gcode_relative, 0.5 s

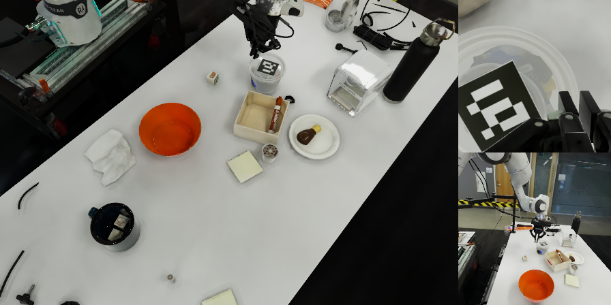R 521 233 96, -10 -17 -98, -97 21 6, 10. Camera 886 -445 903, -26 38 -89, 82 57 1

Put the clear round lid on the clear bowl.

G91 G1 X0.2 Y0.8 Z0.7 A0.0 B0.2 C0.0 S49.3
